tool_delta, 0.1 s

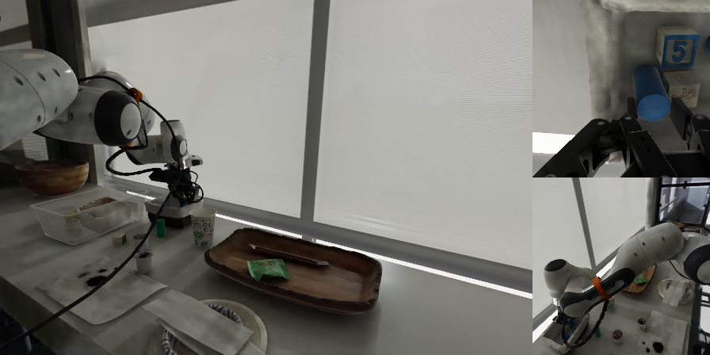R -309 376 1063, 9 98 19, -92 1 39, 37. Camera 445, 1 23 97, 100 -4 0

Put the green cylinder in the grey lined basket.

R500500498500500500501
